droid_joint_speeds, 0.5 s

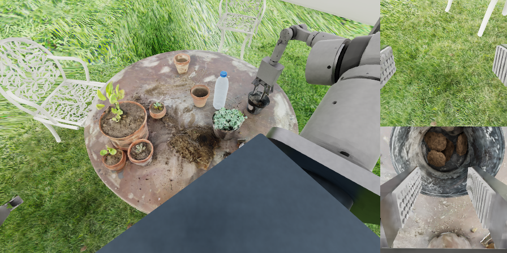R joints -116 34 109 -80 79 78 79, 384 -747 131, 1 -1 -100, -100 -2 -1, 42. L joints 74 105 -97 -70 12 35 -20, 602 454 42, 73 2 -68, 2 -100 -1, 81. Torso joints 194. Base. Head -36 54. Camera 47 -36 817, 45 -35 -82, -59 -81 1

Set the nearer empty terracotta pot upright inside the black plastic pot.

[-0.06, -0.02, 0.07, -0.25, -0.04, 0.04, 0.33, 0.45, 0.00, 0.00, 0.00, 0.00, 0.00, 0.00, 0.00, 0.00, 0.000, 0.000, 0.000, 0.000, 0.00, 0.00]
